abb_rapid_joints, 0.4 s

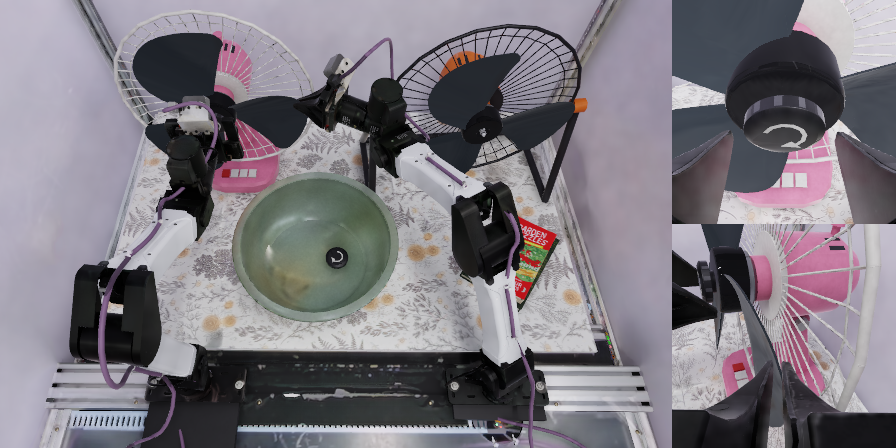R joints 29 126 105 28 -39 -3, 504 96 308, 36 92 11, 91 -38 14, 8. L joints -6 84 51 30 -6 -4, 472 277 266, 100 1 -4, 1 -100 3, 78. Camera -171 11 966, 51 1 -86, 1 -100 -1
T_ROB_R: MoveAbsJ [29.2,126.1,105.3,28.1,-38.9,-3.3], vmax, fine, tool0;
T_ROB_R: g_MoveTo 8.2;
T_ROB_L: MoveAbsJ [-5.6,84.3,51.4,29.7,-5.9,-3.6], vmax, fine, tool0;
T_ROB_L: g_MoveTo 78.3;

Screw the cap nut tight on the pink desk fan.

T_ROB_R: MoveAbsJ [29.5,126.3,105.5,28.8,-38.8,-3.3], vmax, fine, tool0;
T_ROB_R: g_MoveTo 0.0;
T_ROB_L: MoveAbsJ [0.8,84.4,48.0,34.9,2.2,-65.8], vmax, fine, tool0;
T_ROB_L: g_MoveTo 78.6;
